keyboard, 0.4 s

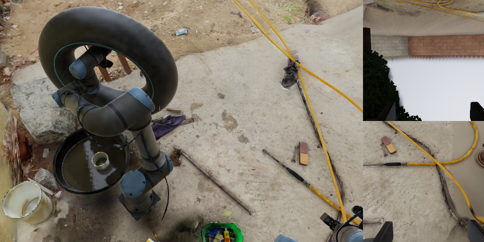R 541 966 201, 36 87 34, 70 -1 -72, 88. L -300 864 1100, 50 3 87, -87 0 50, 88. Camera 1523, 0 83 56, 100 0 0

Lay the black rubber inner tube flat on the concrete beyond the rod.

L> d20 f6 s7 e1
